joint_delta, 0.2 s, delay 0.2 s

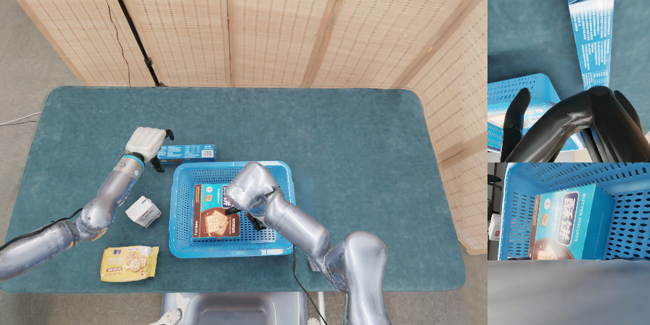R joints 87 -109 70 -46 61 93 -51, 389 -11 75, 21 76 -62, 20 -65 -73, 91, tips -25 76 134, -32 152 135, -34 78 85, -46 79 69, -62 78 62. L joints -52 -80 -30 -77 15 31 60, 545 211 117, -2 -46 -89, 99 -15 6, 92, tips 27 76 133, 37 154 133, 37 79 83, 48 81 66, 63 82 57. Camera 230 -16 856, 38 -1 -93, 3 -100 2

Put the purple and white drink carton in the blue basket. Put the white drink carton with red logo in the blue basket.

R495522484468499512428508 L617587459391629407488506t500501499m500500500
